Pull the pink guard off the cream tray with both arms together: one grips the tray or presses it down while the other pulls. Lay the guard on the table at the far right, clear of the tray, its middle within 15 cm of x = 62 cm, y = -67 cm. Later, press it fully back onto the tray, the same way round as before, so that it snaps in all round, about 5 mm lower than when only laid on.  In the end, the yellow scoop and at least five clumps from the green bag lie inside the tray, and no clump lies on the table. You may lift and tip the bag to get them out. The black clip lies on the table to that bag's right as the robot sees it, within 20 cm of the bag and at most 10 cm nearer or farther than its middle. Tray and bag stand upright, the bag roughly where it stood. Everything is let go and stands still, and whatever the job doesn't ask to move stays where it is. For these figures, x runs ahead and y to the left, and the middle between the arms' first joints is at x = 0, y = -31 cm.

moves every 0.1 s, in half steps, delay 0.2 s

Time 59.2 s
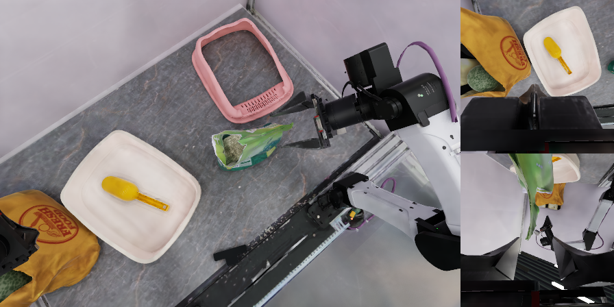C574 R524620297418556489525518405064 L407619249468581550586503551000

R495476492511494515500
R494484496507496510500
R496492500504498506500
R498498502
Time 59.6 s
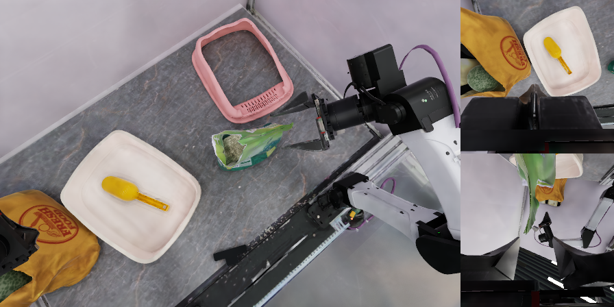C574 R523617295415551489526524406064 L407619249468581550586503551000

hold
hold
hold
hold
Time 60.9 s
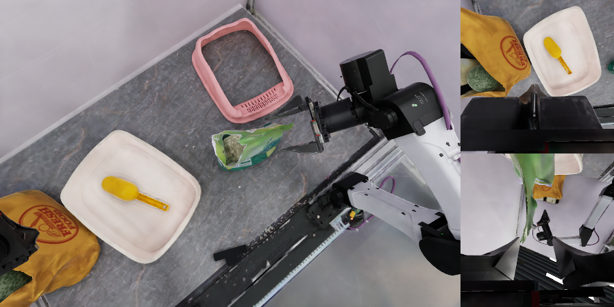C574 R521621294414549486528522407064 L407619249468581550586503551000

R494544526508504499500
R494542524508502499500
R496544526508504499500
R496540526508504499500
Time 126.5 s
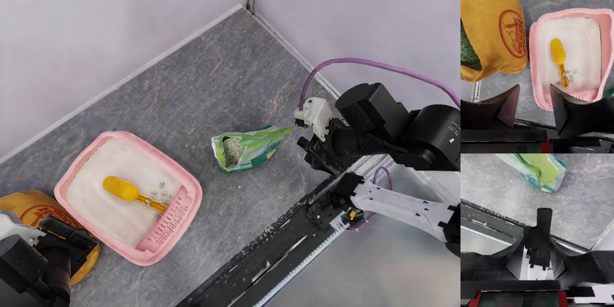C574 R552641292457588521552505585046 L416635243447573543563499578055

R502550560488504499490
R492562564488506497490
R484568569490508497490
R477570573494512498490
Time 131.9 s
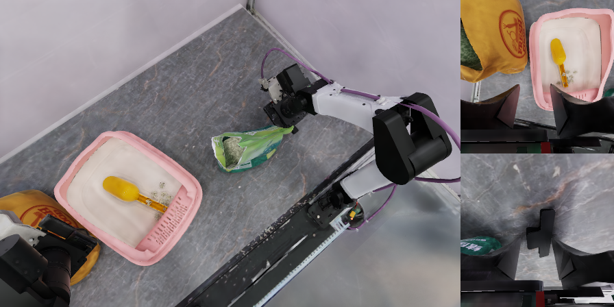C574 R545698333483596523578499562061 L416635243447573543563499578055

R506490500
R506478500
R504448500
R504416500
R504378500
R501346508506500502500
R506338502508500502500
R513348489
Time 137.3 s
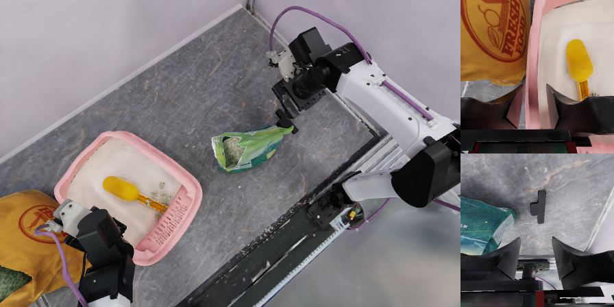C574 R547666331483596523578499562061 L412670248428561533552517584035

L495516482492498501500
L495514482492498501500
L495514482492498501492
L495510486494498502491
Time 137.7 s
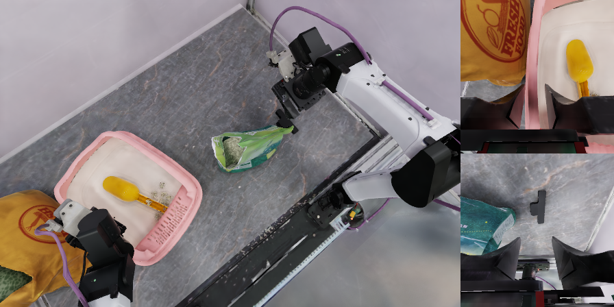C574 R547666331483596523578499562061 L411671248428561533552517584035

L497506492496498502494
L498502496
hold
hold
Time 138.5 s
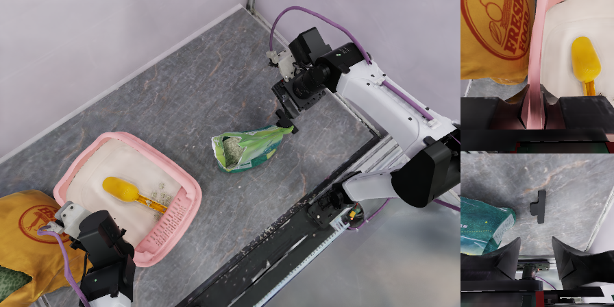C574 R547666331483596523578499562061 L410672245426561529550521584014

L504500504502502498486
L504500504502502498486
L504500504
L504500504
L500500504
L496500502
L492502501
L486502501
L484502499
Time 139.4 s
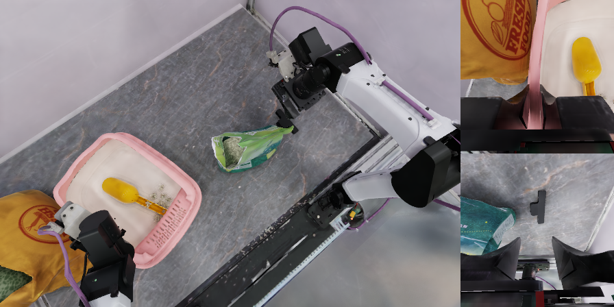C574 R547666331483596523578499562061 L410672245426561529550521584014

L482502499
L486502499
L486502501
L490502501
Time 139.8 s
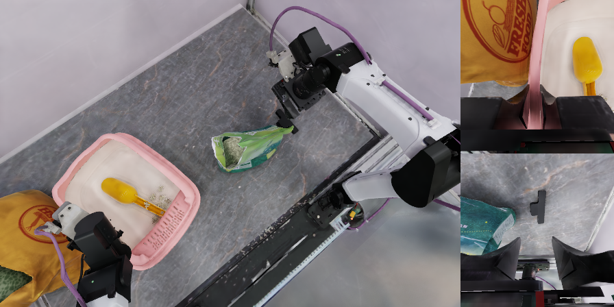C574 R547666331483596523578499562061 L408672245427561530552522583014

L492502501
L494502502
L494502502
L494502502
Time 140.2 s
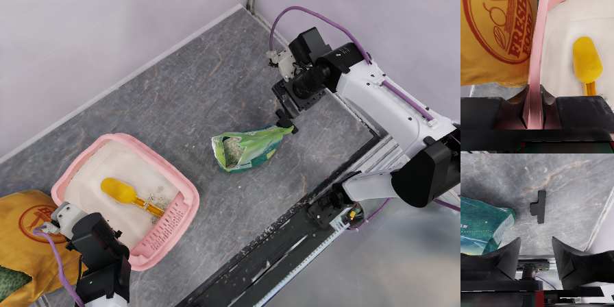C574 R547666331483596523578499562061 L408672245427561530552522583014

L496502502
L496502502
L498502502
hold
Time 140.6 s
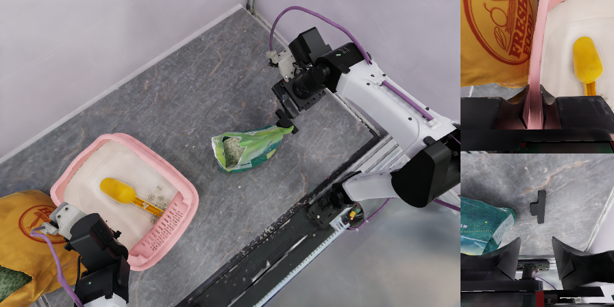C574 R547666331483596523578499562061 L407672245427561530552521583014

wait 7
L500502502502498500531
L500502502502498500531
L500502500500500500527
L502496496494504502500
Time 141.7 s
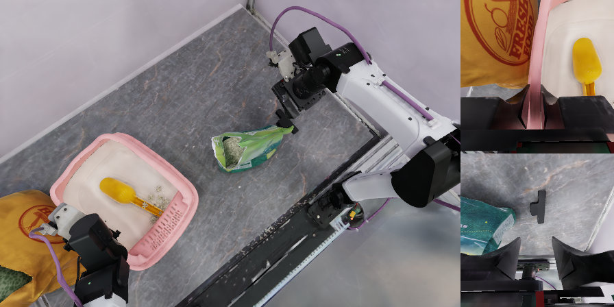C574 R547666331483596523578499562061 L407673246427561531550518585042

L502492496494504502500
L502494494494504502500
L502494494494504502500
L504484496494504502500
L504476498494504502500
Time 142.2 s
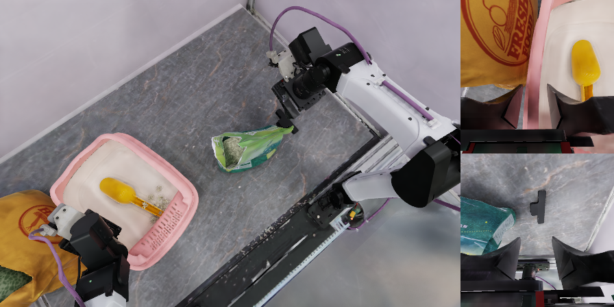C574 R547666331483596523578499562061 L407673246427561530550518585043

L506450506
L505422516
L507398518504500504512
L513390515504500504512
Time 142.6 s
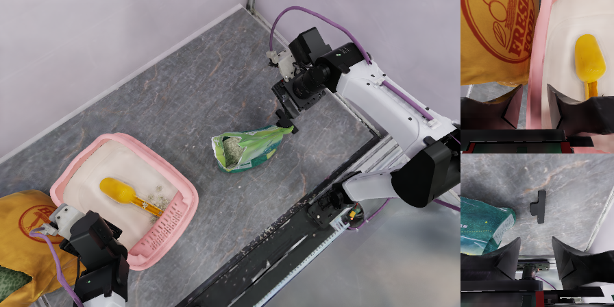C574 R547666331483596523578499562061 L407669246428562529551520584045

L522388495500498502509
L527388482
L532390468
L532394462498494502500
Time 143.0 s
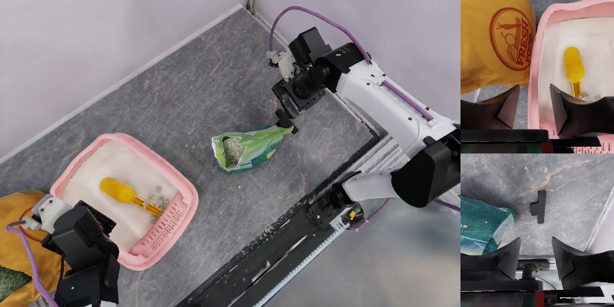C574 R547666331483596523578499562061 L409654248428561532553519583055

L528420462496494502500
L520440467496494502500
L512468475496494500500
L505480482498494502500
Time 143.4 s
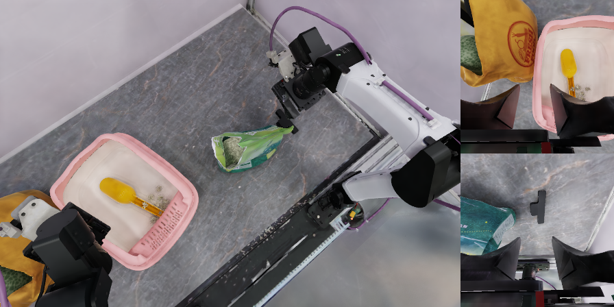C574 R547666331483596523578499562061 L414641245428561532553519582055

L503484488500494502500
L500480494502494504500
L500480498504494504500
L498478500506494504500
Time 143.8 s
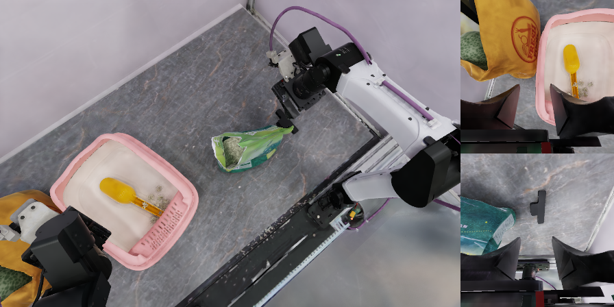C574 R547666331483596523578499562061 L415641243429563530553521582055

L498480500506496504500
L496488500
L498494498
L500496500
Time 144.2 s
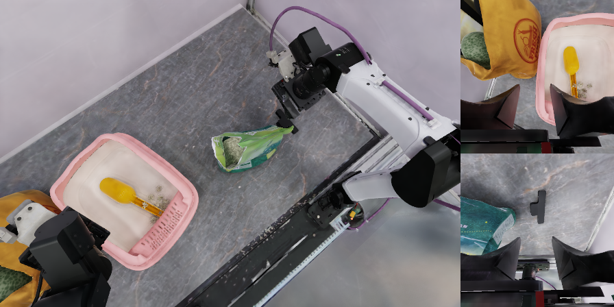C574 R547666331483596523578499562061 L414639243427561530551520584055

hold
hold
hold
hold
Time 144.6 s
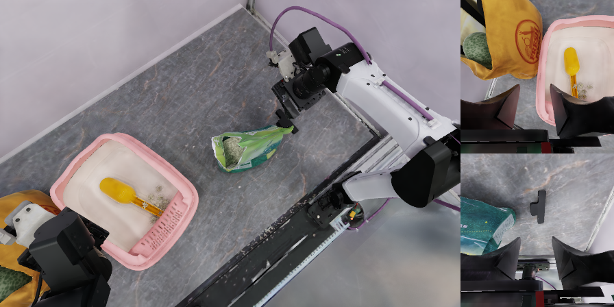C574 R547666331483596523578499562061 L414638243426561530551520584055

hold
hold
hold
hold
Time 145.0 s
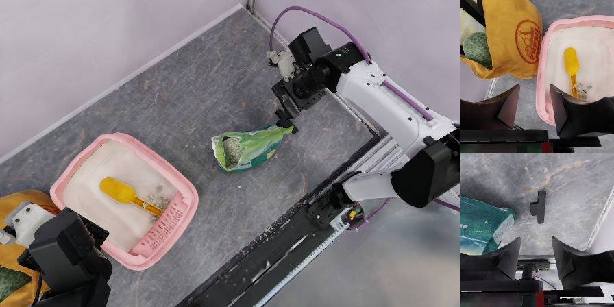C574 R547666331483596523578499562061 L414638243426561530551520584055

hold
hold
hold
hold
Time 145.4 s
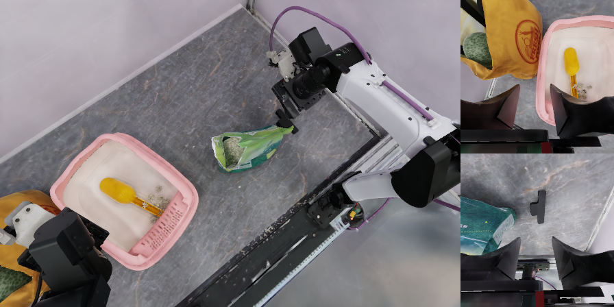C574 R547666331483596523578499562061 L414638243426561530551520584055

hold
hold
hold
hold
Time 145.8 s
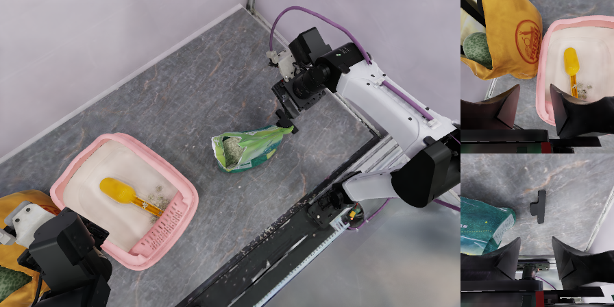C574 R547666331483596523578499562061 L414638243426561530551520584055

done
